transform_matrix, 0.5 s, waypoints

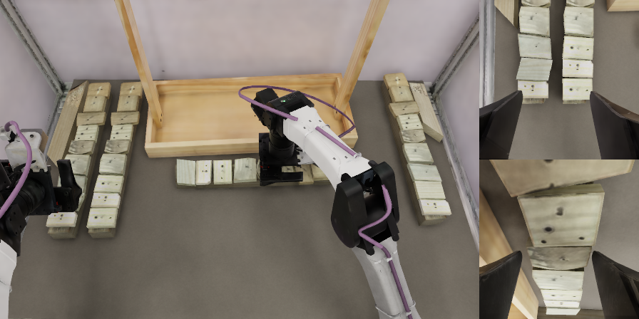R 438 -51 54, 3 -5 -100, -100 -1 -3, 80. L 304 387 197, 76 1 -65, 2 -100 0, 79. Camera -20 6 875, 51 1 -86, 1 -100 -1
right matrix: 0.010 -0.999 0.032 0.438 -0.999 -0.011 -0.046 -0.051 0.046 -0.031 -0.998 0.054; gripper: 0.080
left matrix: 0.647 0.020 0.762 0.304 0.014 -1.000 0.015 0.387 0.762 0.001 -0.647 0.197; gripper: 0.079

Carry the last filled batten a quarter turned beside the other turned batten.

right matrix: 0.020 -1.000 0.005 0.433 -0.999 -0.020 -0.046 -0.049 0.046 -0.004 -0.999 0.045
left matrix: 0.648 0.020 0.761 0.304 0.014 -1.000 0.014 0.387 0.762 0.001 -0.648 0.197; gripper: 0.080
